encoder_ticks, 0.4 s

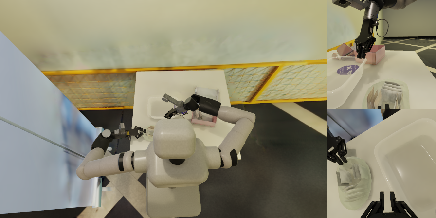R joints 68 42 -87 -104 86 47 1, 380 31 123, 8 60 -80, 85 -46 -26, 11. L joints 1 59 37 -76 -50 -38 -68, 289 193 66, 15 -97 -17, -99 -15 -1, 7. Camera -163 47 1290, 46 0 -89, -4 -100 -2
2824,2524,1055,868,3021,2582,2054,11,2064,2723,2472,1179,1480,1621,1271,7

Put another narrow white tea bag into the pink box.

2782,2328,1011,969,2903,2563,2190,11,2065,2724,2474,1180,1484,1623,1272,7
